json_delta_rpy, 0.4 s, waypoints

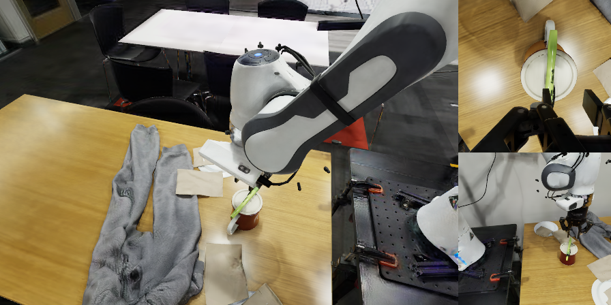R 509 14 180, 1 -1 -100, 92 -38 1, 41. Camera 453 402 696, 17 -67 -72, -97 -25 1

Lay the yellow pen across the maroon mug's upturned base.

{"arm": {"position": {"x": -9.9, "y": 0.8, "z": -0.6}, "rotation": {"roll": -0.5, "pitch": 1.4, "yaw": -0.9}}}
